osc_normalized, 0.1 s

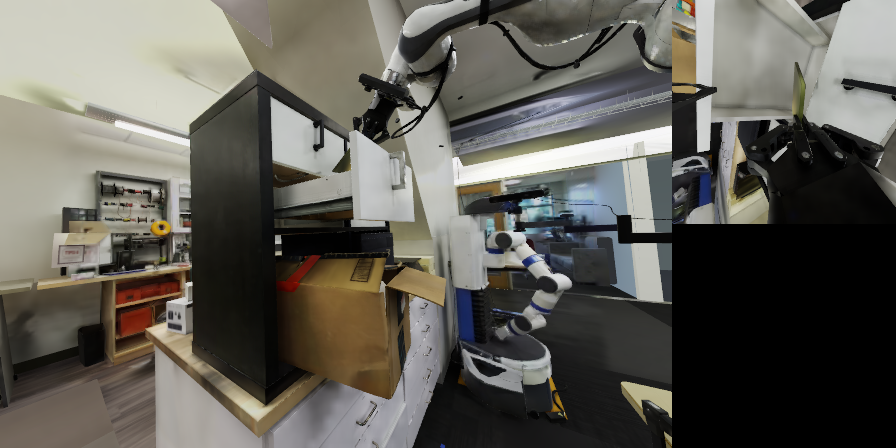R 686 -61 628, 59 4 -81, 79 22 58, 8. Camera 380 524 370, 57 -82 5, -82 -57 -5

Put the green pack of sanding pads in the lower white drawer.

[0.007, 0.036, 0.000, 0.012, 0.002, -0.022, 1.00]
